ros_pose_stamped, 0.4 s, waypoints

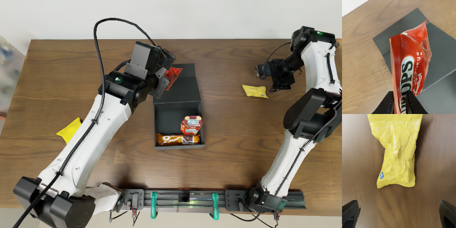R 458 -362 96, 1 8 -100, 100 4 1, 77. L 385 95 249, 58 -18 -80, -50 -85 -18, 10. Camera 68 38 792, 33 2 -94, 1 -100 -2
right_pose: {position: {x: 0.4581, y: -0.3623, z: 0.0964}, orientation: {x: -0.694, y: -0.719, z: -0.034, w: 0.026}}
right_gripper: {position: 0.0770}
left_pose: {position: {x: 0.3851, y: 0.0951, z: 0.2493}, orientation: {x: -0.907, y: 0.275, z: -0.320, w: 0.000}}
left_gripper: {position: 0.0105}

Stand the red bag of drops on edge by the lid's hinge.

right_pose: {position: {x: 0.4579, y: -0.3624, z: 0.0965}, orientation: {x: -0.694, y: -0.719, z: -0.033, w: 0.026}}
right_gripper: {position: 0.0763}
left_pose: {position: {x: 0.3414, y: 0.0520, z: 0.2536}, orientation: {x: -0.770, y: 0.590, z: -0.241, w: 0.037}}
left_gripper: {position: 0.0000}
